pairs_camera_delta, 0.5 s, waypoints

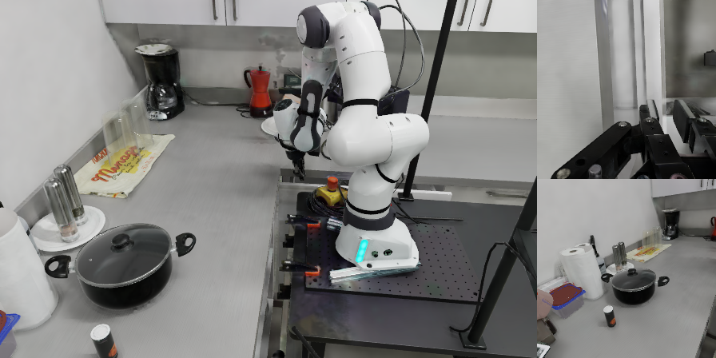R 135 -11 1572, 26 71 65, -16 70 -69, 22. Camera 844, 0 -84 -54

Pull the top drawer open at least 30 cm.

position x=-37 y=-7 z=+10 rotation rx=+1.2 ry=-7.1 rz=+2.8 grip=-1
